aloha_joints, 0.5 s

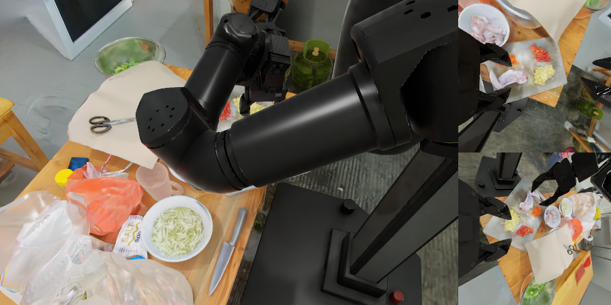R joints 16 -43 -15 -135 6 45 82, 339 -254 178, 21 58 -79, 94 -34 0, 54. L joints -62 20 -84 -112 126 65 71, 242 -73 114, 10 -26 -96, -92 -38 0, 59. Camera 115 524 715, 21 -58 -78, -94 -34 0
[-1.089, 0.341, -1.459, -1.959, 2.202, 1.139, 1.231, 0.63, 0.273, -0.755, -0.270, -2.357, 0.097, 0.785, 1.429, 0.58]

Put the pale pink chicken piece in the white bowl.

done
